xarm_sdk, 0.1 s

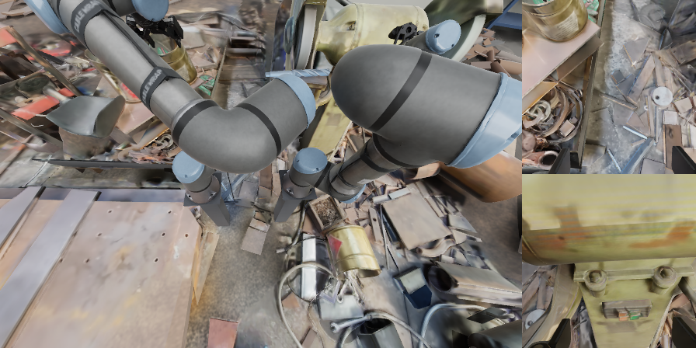R 389 -554 946, 71 -7 -70, -12 -99 -2, 88. L 376 280 1042, 48 -2 -87, -1 -100 1, 88. Camera -339 8 1366, 48 -7 -88, -7 -100 4
right.set_servo_cartesian([388.5, -553.8, 945.6, -178.2, -45.3, -8.2])
right.set_gripper_position(849)
left.set_servo_cartesian([375.9, 280.4, 1041.7, 179.3, -29.0, -0.5])
left.set_gripper_position(850)

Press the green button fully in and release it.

right.set_servo_cartesian([373.8, -578.9, 938.0, -179.6, -47.2, -8.1])
